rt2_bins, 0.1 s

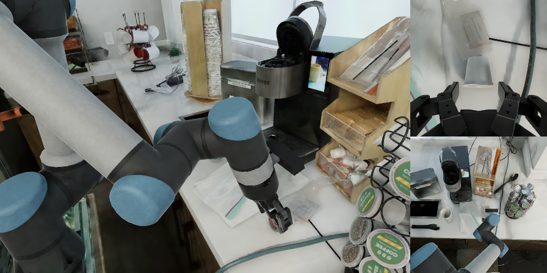R 487 -222 43, 32 0 -95, -1 -100 0, 58. Camera 208 -551 488, 34 81 -48, 90 -42 -8

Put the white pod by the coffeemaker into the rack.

0 127 128 128 128 126 128 81
